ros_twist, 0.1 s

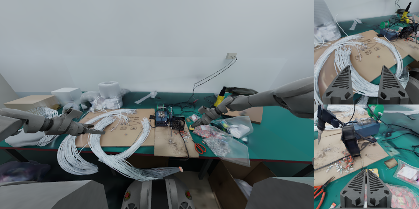R 476 -315 41, 26 50 -82, 89 -46 0, 1. L 333 419 144, 61 -36 -71, -50 -87 0, 119. Base. Camera -129 24 586, 88 -2 -47, -2 -100 1

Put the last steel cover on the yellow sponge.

right_twist: {linear: {x: -0.003, y: 0.000, z: -0.023}, angular: {x: 0.00, y: 0.00, z: 0.00}}
right_gripper: {position: 0.000}
left_twist: {linear: {x: 0.000, y: 0.000, z: 0.000}, angular: {x: 0.00, y: 0.00, z: 0.00}}
left_gripper: {position: 0.119}
cmd_vel: {linear: {x: 0.000, y: 0.000}, angular: {z: 0.00}}
